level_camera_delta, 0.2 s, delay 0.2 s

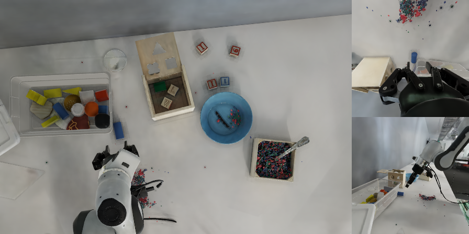R -193 1201 -15, -11 88 45, -97 0 -23, 57. Camera 1301, 0 100 7, 100 0 0

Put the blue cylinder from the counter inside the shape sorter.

R499521511503495501499
